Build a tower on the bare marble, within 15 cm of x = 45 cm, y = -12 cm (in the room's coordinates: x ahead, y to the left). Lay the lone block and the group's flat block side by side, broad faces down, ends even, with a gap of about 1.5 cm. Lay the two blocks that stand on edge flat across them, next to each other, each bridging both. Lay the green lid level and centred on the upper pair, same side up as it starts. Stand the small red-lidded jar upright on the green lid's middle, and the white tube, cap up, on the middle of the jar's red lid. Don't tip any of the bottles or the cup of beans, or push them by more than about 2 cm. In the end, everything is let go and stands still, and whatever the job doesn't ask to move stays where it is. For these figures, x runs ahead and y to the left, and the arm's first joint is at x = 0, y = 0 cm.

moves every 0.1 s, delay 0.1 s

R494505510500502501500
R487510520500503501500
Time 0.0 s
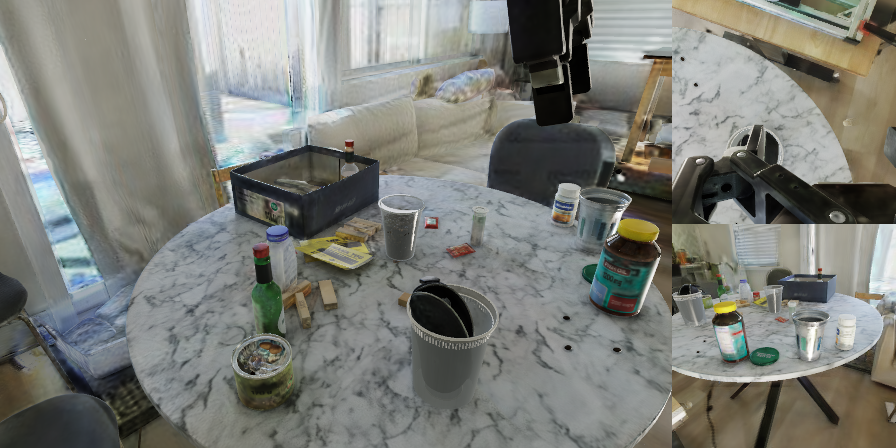C527 R548520333525596489445505417089e635457288

R474521540501508502500
R464530557502512503500
R457536570503517504500
R452538576503520504500
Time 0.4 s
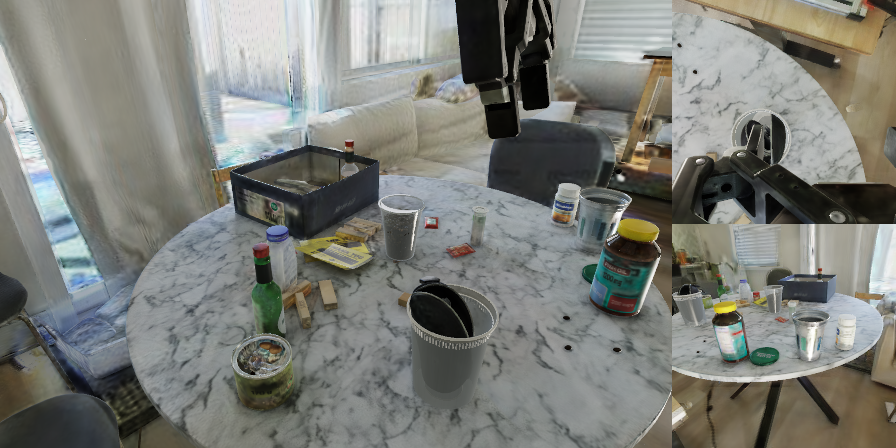C527 R540527345520597489438504422089e629456293

R449537578504522505500
R447535579504524505500
R447535579505525505500
R447534579506525505500
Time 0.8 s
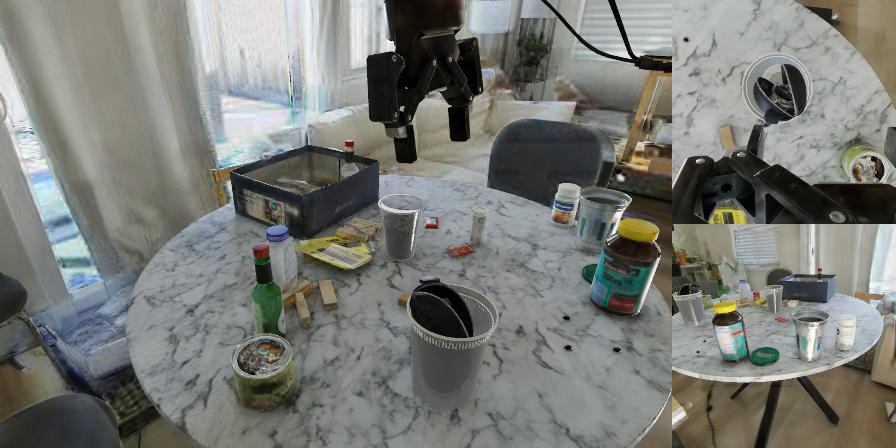C527 R527539367511599489421502438089e616455306

R446535579506525505500
R446535579507525504500
R446535579507524504500
R446535580506523503500
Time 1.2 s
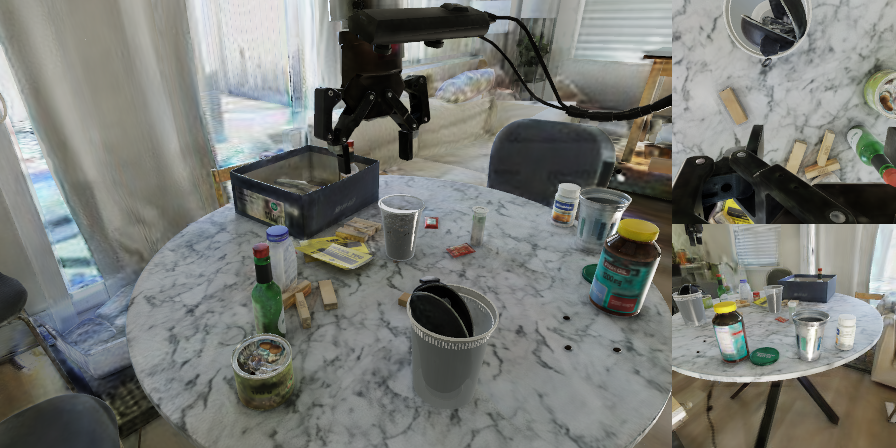C527 R513550389504600494409501460089e604459321

R450532574505519503500
R453530570504516502500
R461523557504512502500
R467517546503509501500
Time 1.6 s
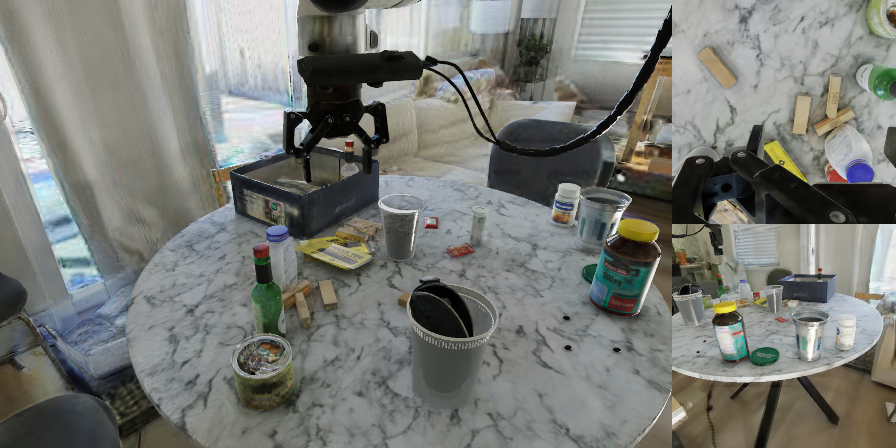C527 R502561408501600497403500475089e594466335

R477508530503505501500
R484501519502503500500
R490497511
R494495508
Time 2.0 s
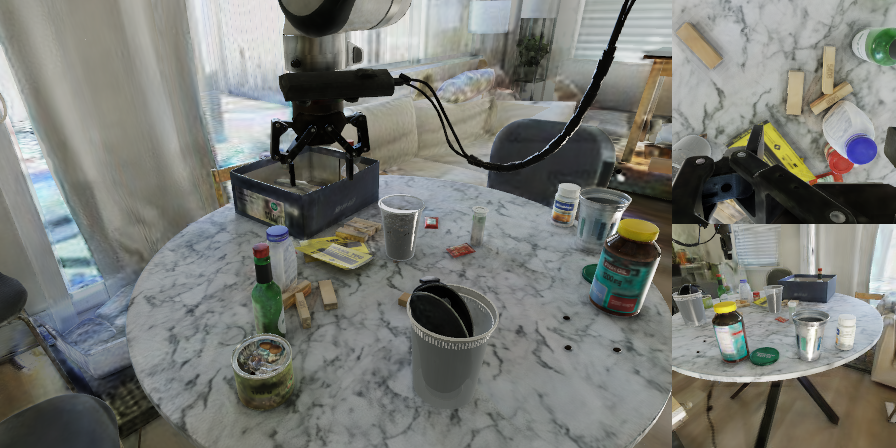C527 R497564414500600498402499479089e589471341

R497495506
R498496505
R499498503
hold
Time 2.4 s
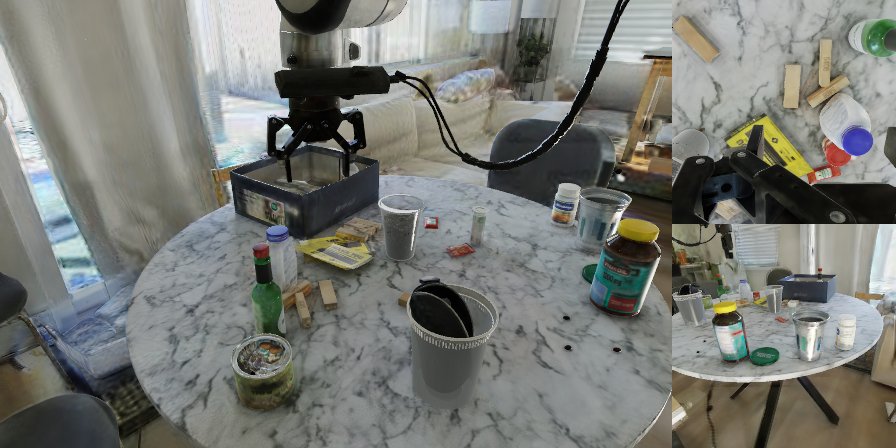C527 R496563415500600500402499480089e588471341

hold
hold
hold
hold
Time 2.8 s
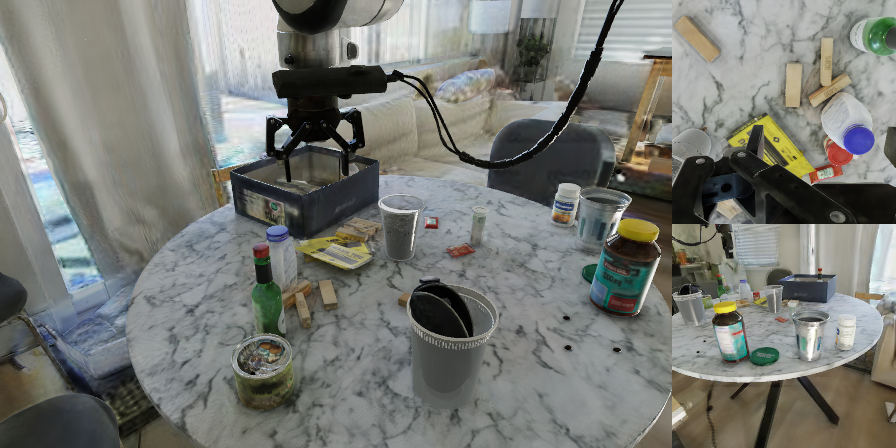C527 R496563416501600499402500480089e587472342

hold
hold
R509507498501497501460
R518515497501494502460
R533530495501487502461
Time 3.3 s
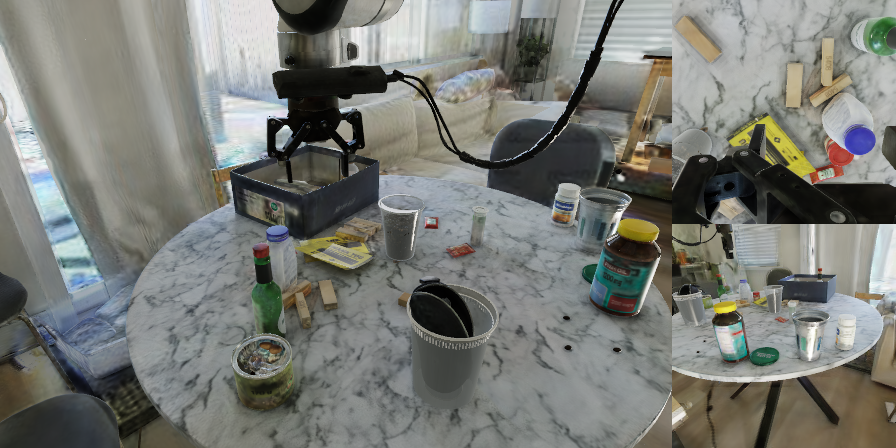C527 R497564415501600499402501479077e588472342

R546541495501481503471
R558549493501473503480
R565553491501468503490
R568554488501465503500
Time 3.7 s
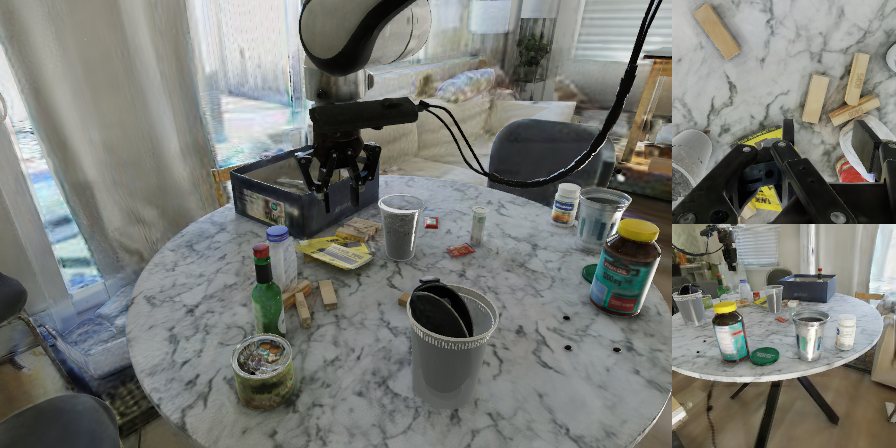C527 R509579416502600499409501458047e591470342

R568553486502463503500
R567552486502465502500
R565551486503467502500
R556547488503473502500
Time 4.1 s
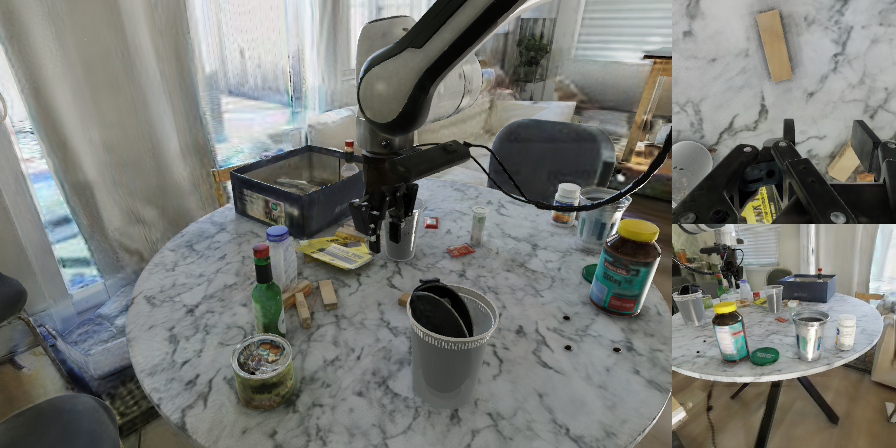C527 R528597415502600499429501430047e596468343

R548543489502479503500
R530534491501488503500
R516528494501494502500
R505518497501497502500
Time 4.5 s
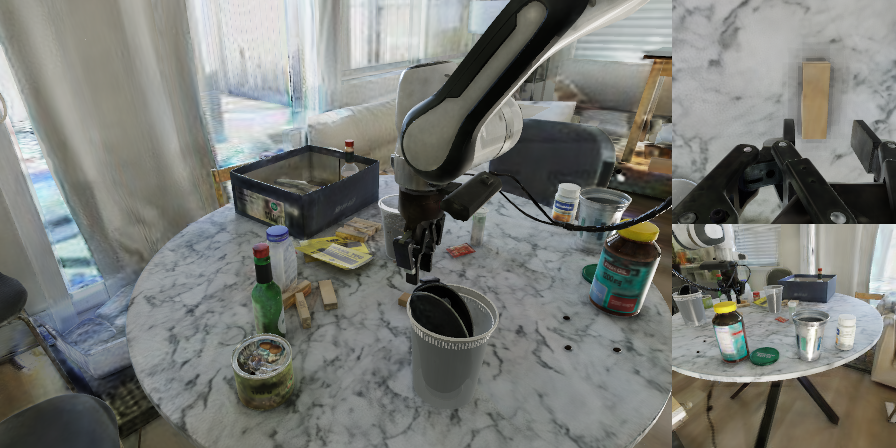C527 R540609412503600498439500421047e598469345

R501510498501498502500
R500505500502498503500
R499501501502498503500
R499500501502498503500
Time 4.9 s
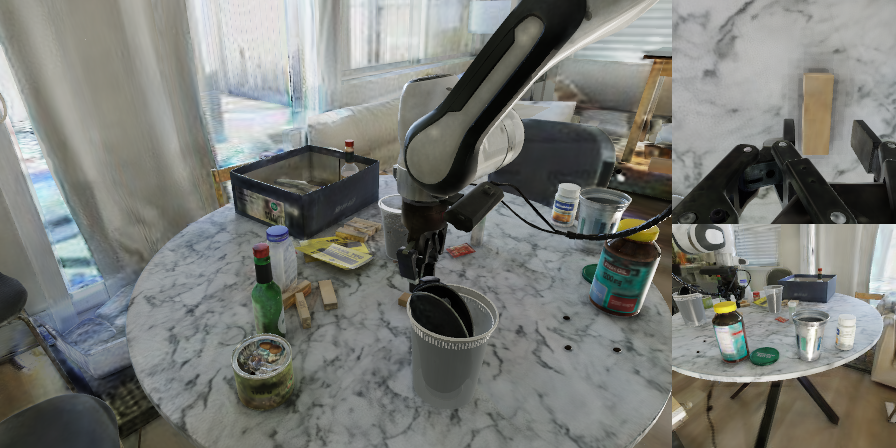C527 R540611412503600498440500420047e598470346

R500501501502498503500
R501501499502499502500
R501510500
R499518501502499501500
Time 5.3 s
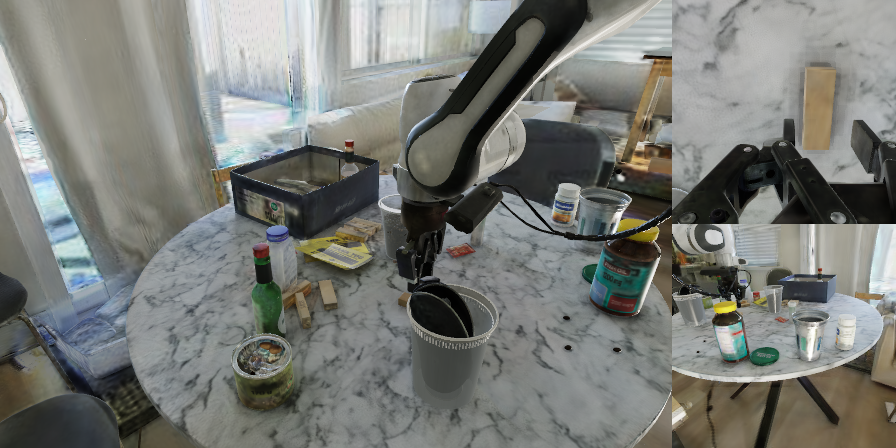C527 R539612412501600500440500420047e597470347

R499522502
R499525503502500500500
R500522503
R499517503
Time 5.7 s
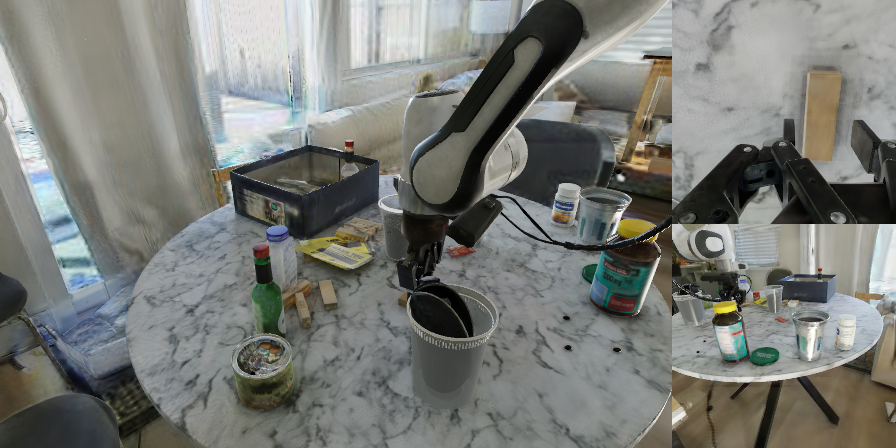C527 R539618413500600501442501418047e596472349

R499513500
R498511497499502500500
R498507498
R498504499
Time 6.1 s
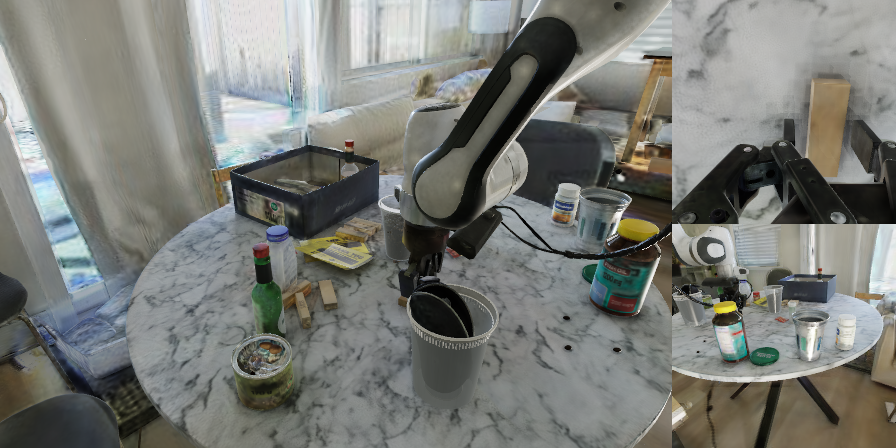C527 R540622412500600500442500418047e595474351

R497502500
R497501500
R497501500
R497501500
R497501500
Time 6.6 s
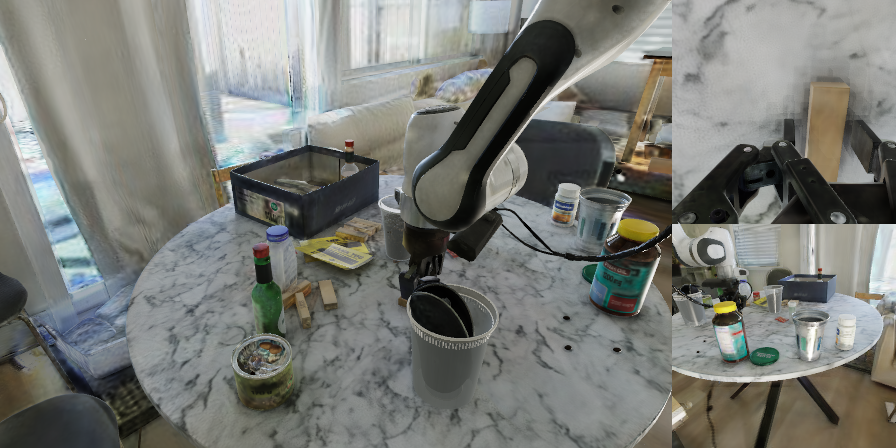C527 R540622412500600500442500419047e595474351

R497500500
R497500501
R498500501
hold
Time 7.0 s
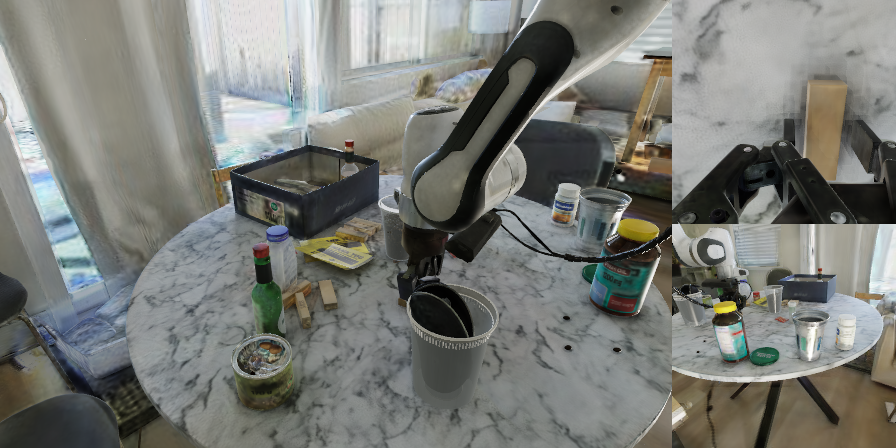C527 R539622412500600500441500419047e595474351

hold
hold
hold
hold
R501499500500500499460
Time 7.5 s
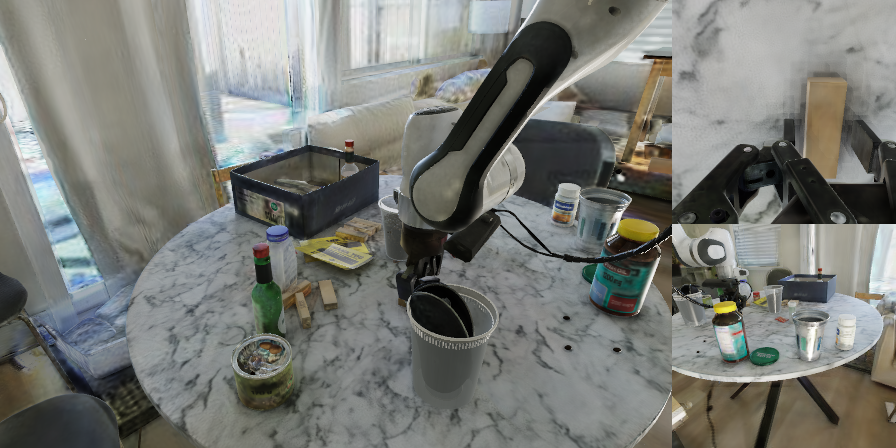C527 R539622412499600500441500419047e595474351

R501499500500500499460
R501498499500500499460
R501498499499500499464
R501498499499500500474
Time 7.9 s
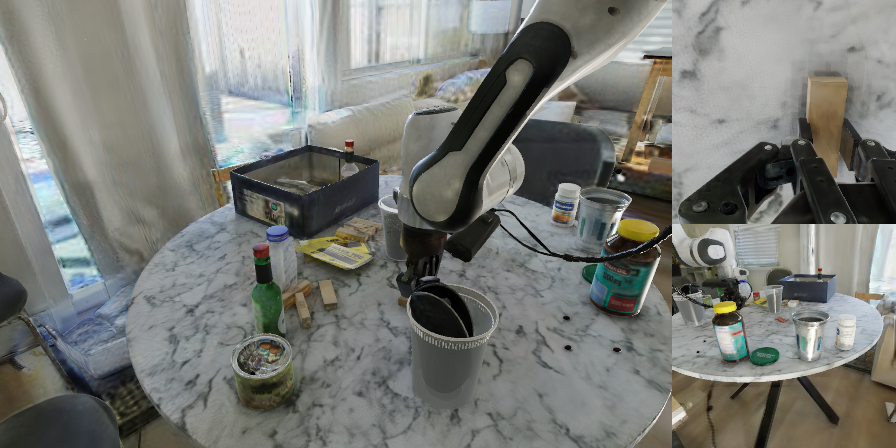C527 R539622412500600501441500419024e594475351

R502498499499500499476
R503487496499500500476
R505476493498499500476
R524471489499493501490
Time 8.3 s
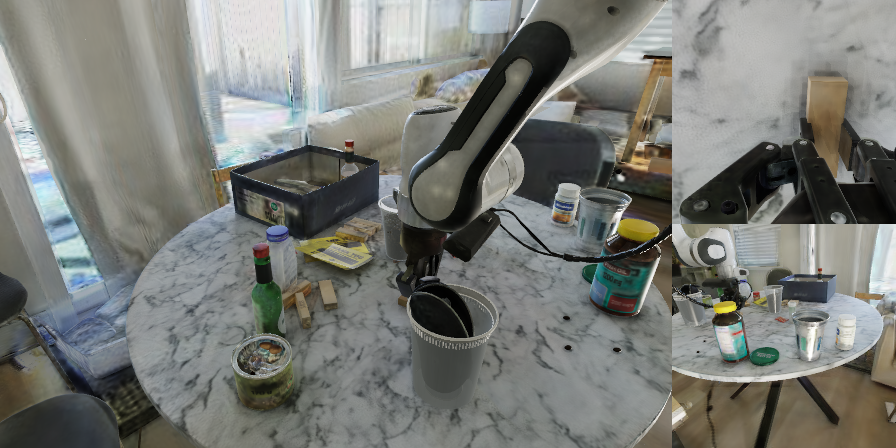C527 R539622412500600500440500420024e596473350

R544468486500487502490
R570472482501477502490
R588476479502469501490
R588479478503469502490
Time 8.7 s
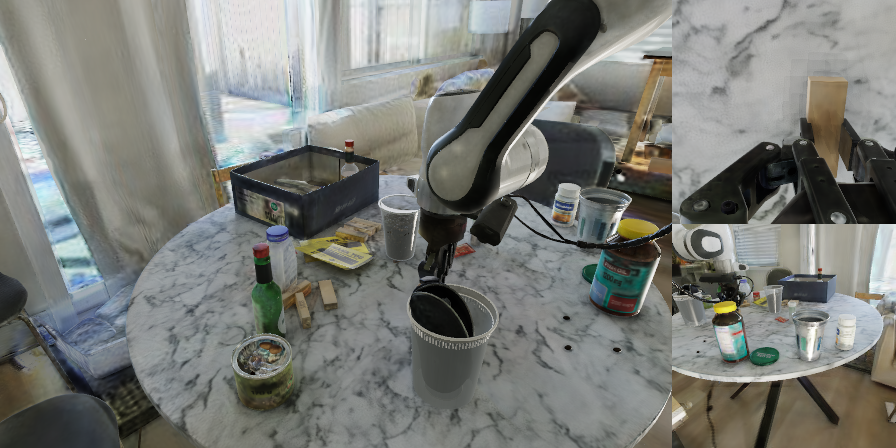C527 R552615410499600498455498411024e602468345

R581482477503472502490
R557494481503481500490
R536505487503489499490
R517507491503494499490
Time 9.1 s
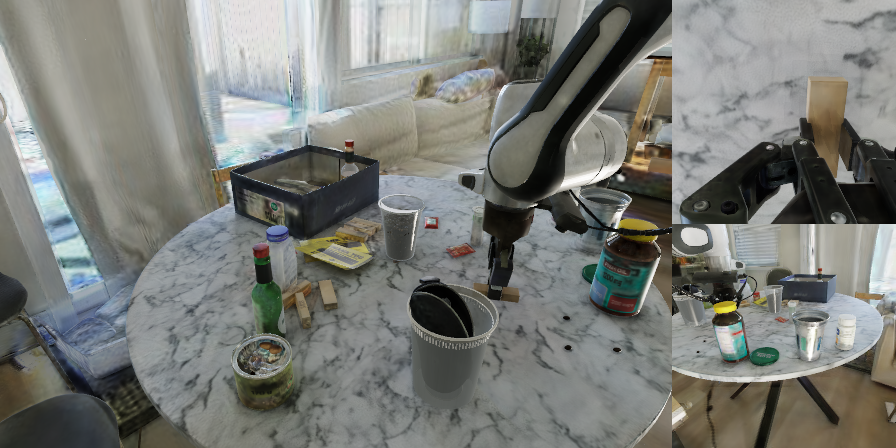C527 R572613406499600498474498404024e610463339

R508505495502495500490
R505503498502496500490
R504501500502497500490
R504501500502497500490
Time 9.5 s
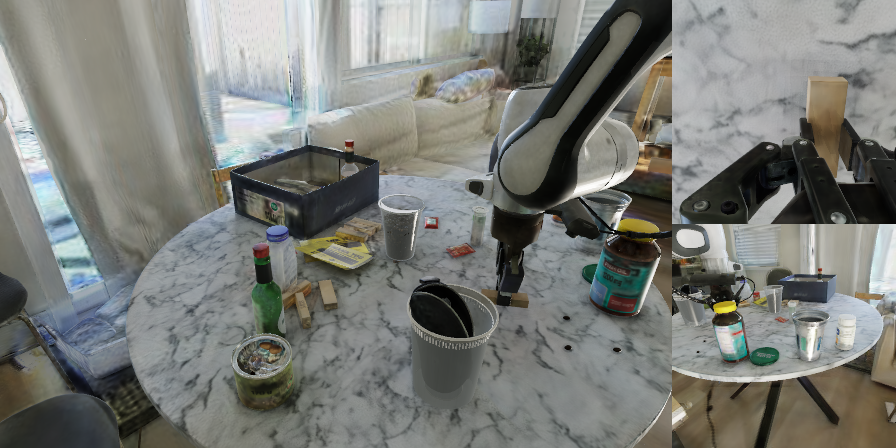C527 R573614405499600498475498403025e611462339

R504501500502497500490
R504501500502498500490
R503501500
hold
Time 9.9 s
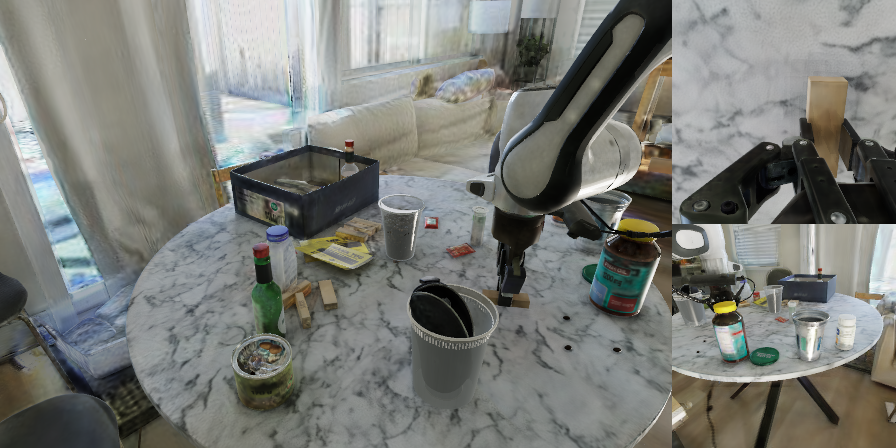C527 R574615405499600499477499403025e611462339

hold
hold
hold
hold
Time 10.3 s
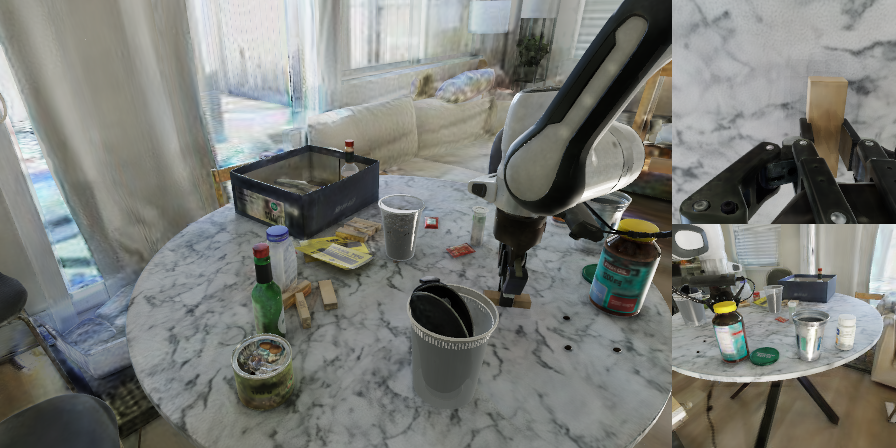C527 R574615405499600500478500403025e611462339

hold
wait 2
R500506502501500500490
R499514504
R499518504
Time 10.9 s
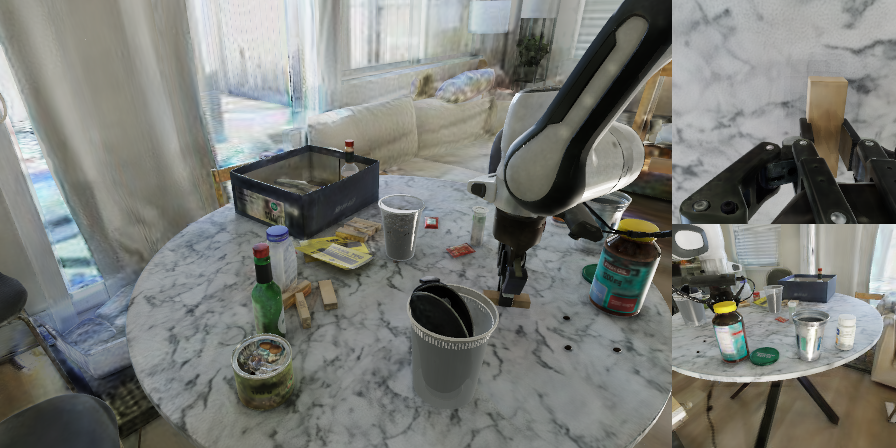C527 R574615405499600501479501402025e611463340

R499521503
R500521501
R499519499
R499514499
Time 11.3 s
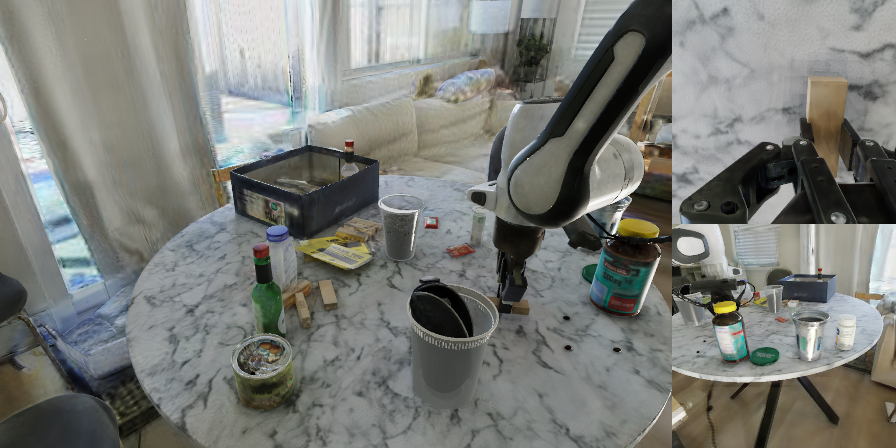C527 R575620405499600501479501402025e611464343

R498510500
R498507501
R498505501
R498505501
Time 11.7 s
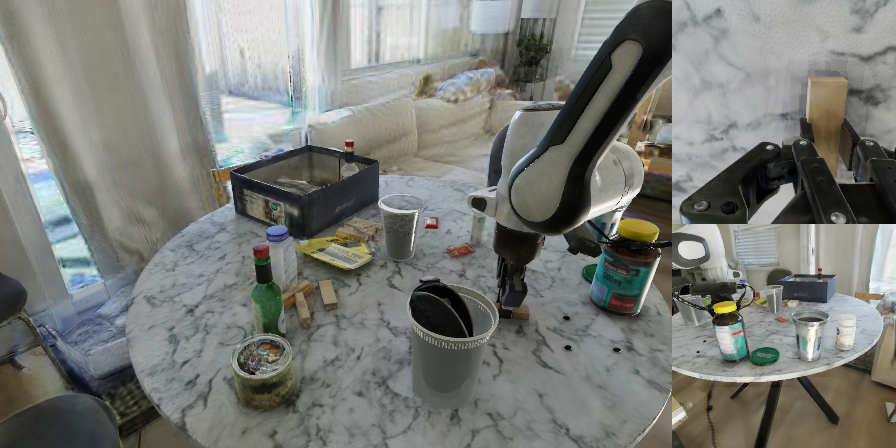C527 R575621405499600501479501402025e610465344

R498505501
R498504501
R498503502
R499502502
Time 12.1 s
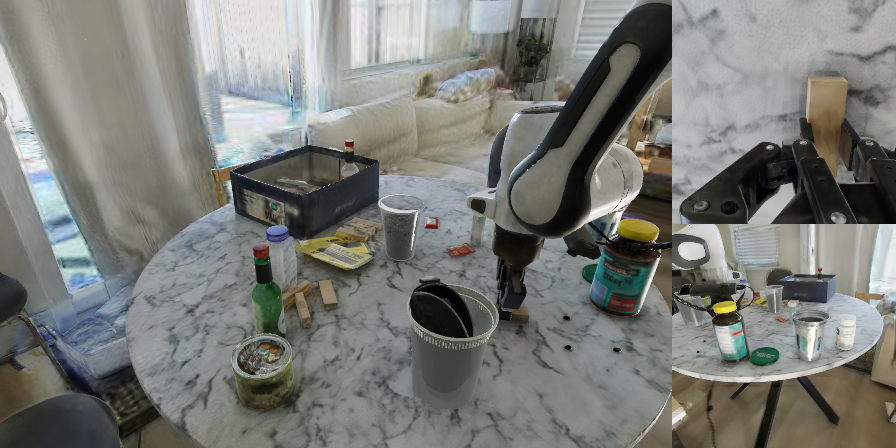C527 R574622404499600501478501402025e610465345

R499501503
R500500502
hold
hold
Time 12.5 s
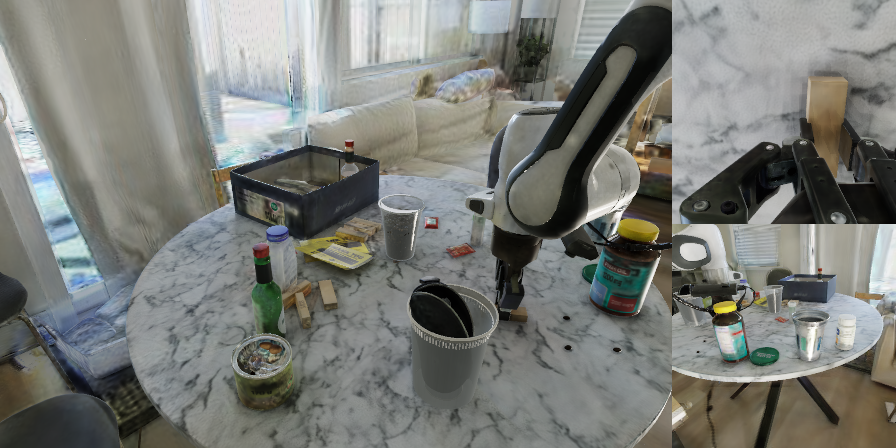C527 R574622405499600501478501403025e609466345

hold
hold
R500499499499500500514
R500499499499500500514
R500499499499500500514
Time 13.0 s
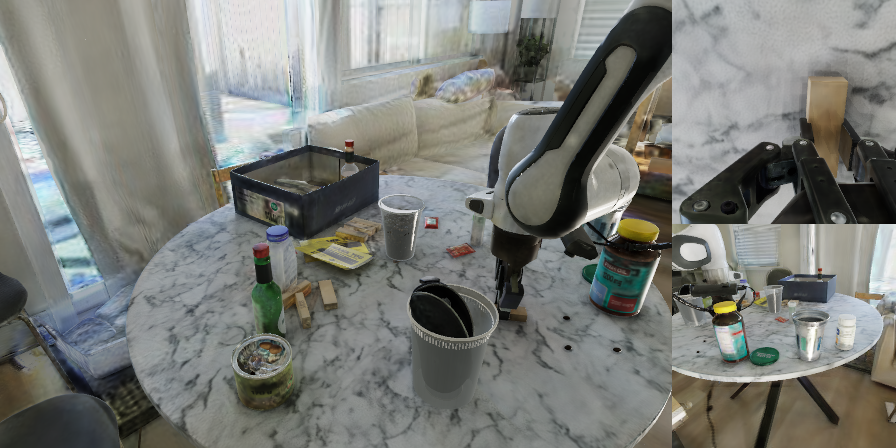C527 R574622405499600501478501403031e609466345

R500498499499500500508
R501489496
R501479494498499501500
R486472498498500501540
